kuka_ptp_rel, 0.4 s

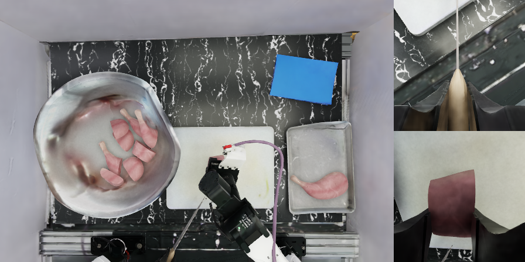R joints 40 98 80 -45 14 48, 317 -55 128, 49 10 -87, -12 -98 -18, 44. L joints -111 65 42 -55 -49 -71, 27 91 105, 65 -41 -64, -54 -84 -1, 20. Camera 455 0 852, -2 1 -100, 0 -100 -1

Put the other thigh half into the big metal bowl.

R: PTP_REL {A1 5.02, A2 4.33, A3 8.07, A4 4.37, A5 -0.90, A6 -3.18}
R: GRIP(0.0)
L: GRIP(0.0)
